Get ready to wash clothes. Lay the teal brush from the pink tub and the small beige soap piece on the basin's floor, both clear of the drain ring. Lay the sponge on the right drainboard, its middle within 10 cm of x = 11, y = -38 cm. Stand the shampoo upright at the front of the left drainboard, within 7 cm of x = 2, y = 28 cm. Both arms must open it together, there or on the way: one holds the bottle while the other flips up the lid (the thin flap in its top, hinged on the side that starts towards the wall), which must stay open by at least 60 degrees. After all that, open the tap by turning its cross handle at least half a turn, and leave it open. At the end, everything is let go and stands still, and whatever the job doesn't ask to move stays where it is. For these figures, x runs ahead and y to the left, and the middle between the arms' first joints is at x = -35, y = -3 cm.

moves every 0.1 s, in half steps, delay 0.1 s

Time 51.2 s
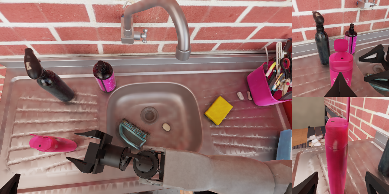C571 R463624255404516523523500597064e621617222 L442604238525522594597500474000e481617094

R558486551498494502500
R556484555500494502500
R557478563502496504500
R557480561500494504500
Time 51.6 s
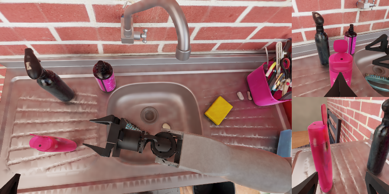C571 R473621263403514517518502598064e630612223 L442604238525522594597500474000e481617094

R559484557500494502500
R559486557500494502500e534478499
R557482557500494502500e530482497
R555484557500496504500
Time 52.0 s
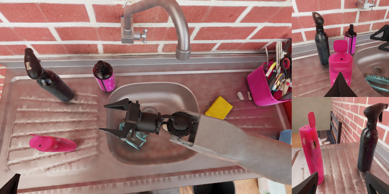C571 R483616274401512512512503599064e637606225 L442604238525521594597500474000e481617094

R556488551498494504500
R556488551498494502500
R557484557500496502500
R559474563502496504500
